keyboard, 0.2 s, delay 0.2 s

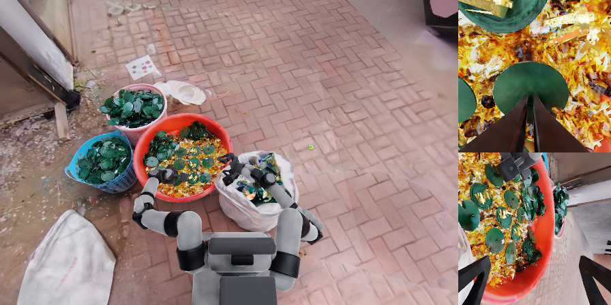R -31 1113 524, -82 43 37, -28 -87 40, 89. L -314 1352 544, 17 98 11, -17 14 -98, 6. Camera 1755, 0 88 47, 100 -1 0

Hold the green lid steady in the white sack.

L> d13 r26 i1 q2 l5 x3
